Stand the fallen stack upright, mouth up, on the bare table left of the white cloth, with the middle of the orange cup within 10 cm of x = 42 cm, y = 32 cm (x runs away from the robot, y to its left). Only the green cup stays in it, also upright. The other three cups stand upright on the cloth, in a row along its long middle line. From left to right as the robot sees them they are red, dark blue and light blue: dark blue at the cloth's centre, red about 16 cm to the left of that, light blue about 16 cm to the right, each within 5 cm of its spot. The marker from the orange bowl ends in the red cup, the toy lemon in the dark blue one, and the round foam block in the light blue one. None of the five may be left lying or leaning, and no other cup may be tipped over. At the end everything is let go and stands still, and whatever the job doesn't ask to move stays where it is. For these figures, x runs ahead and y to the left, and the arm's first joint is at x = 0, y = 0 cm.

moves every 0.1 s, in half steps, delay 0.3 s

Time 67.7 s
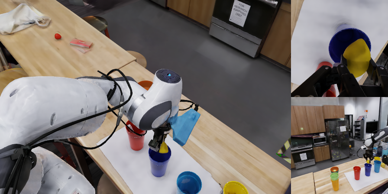C546 R515692374498600500452499412037e436575302

R509496499
R508498496
R506498496
hold
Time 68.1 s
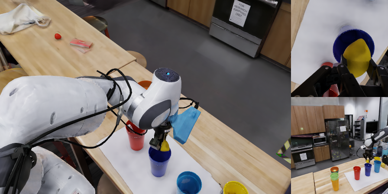C546 R516691375500600500452500412037e436575302

hold
hold
hold
hold
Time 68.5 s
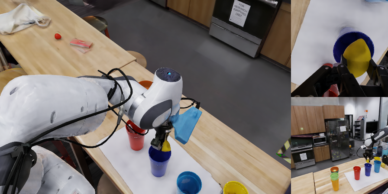C546 R517691375500600500452500412037e436575303

R488538498
R480576498
R482594498
R489596496
R495576496
R499558497
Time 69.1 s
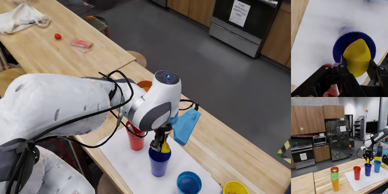C546 R515697375500600500453500412037e438574306

R500548500
R497546501
R495534503
R492522504
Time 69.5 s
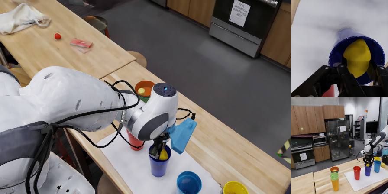C546 R515707374500600498452499412037e443573313

R490512505504500501514
R490506505504500501512
R490504505504500501512
R492502504504500501506
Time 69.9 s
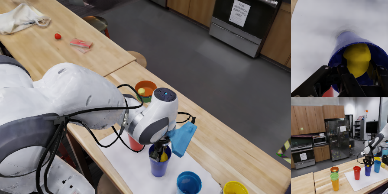C546 R516711374500600498453498412037e446573316

R492452504
R493400502
R490366511502498501507
R489348522500494500507
